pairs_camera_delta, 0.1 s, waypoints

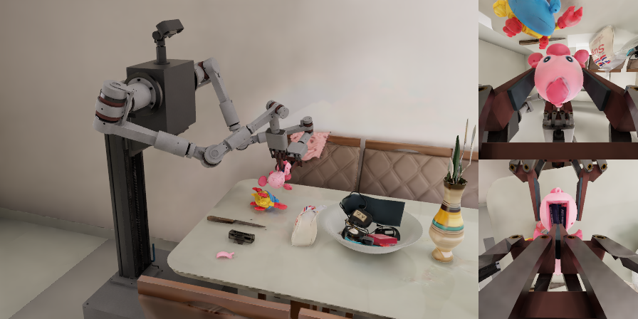R 186 28 2045, 18 77 62, 87 17 -46, 0. L 201 44 2078, -46 56 -69, 87 16 -46, 64. Camera 926, 0 -94 -34

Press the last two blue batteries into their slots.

R: position x=+5 y=+2 z=+8 rotation rx=-0.3 ry=-0.1 rz=-0.2 | L: position x=+1 y=+1 z=+0 rotation rx=+0.2 ry=+0.0 rz=+0.1 grip=-42
